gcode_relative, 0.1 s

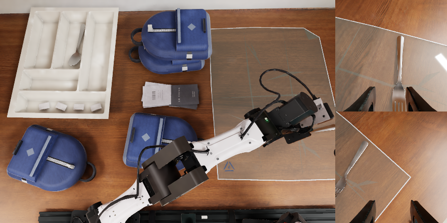R 184 -434 213, 35 -36 -87, -72 -70 0, 35. L 308 -315 126, 25 -73 -63, -94 -34 2, 30. Camera 59 55 896, 32 3 -95, 5 -100 -2

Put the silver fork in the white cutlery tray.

T1 G91 G1 X0.0 Y0.0 Z0.0 A0.0 B0.0 C0.0 S34.4
T2 G91 G1 X-0.7 Y-2.1 Z-0.2 A-0.2 B-0.3 C-0.3 S30.3
